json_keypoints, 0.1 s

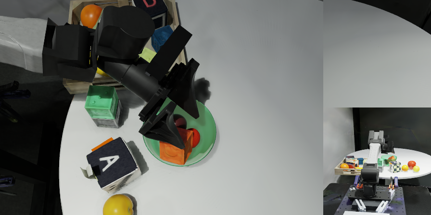R 699 -85 118, 77 -53 -35, -48 -84 24, 74. Camera 645 -240 543, 2 43 -90, 100 -7 -1
{"arm": {"points": [606.5, -20.8, 159.7, 721.3, -45.4, 106.7, 676.2, -124.7, 128.8]}}

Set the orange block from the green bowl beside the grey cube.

{"arm": {"points": [606.9, -29.3, 124.8, 719.6, -53.3, 67.1, 675.5, -132.9, 90.6]}}
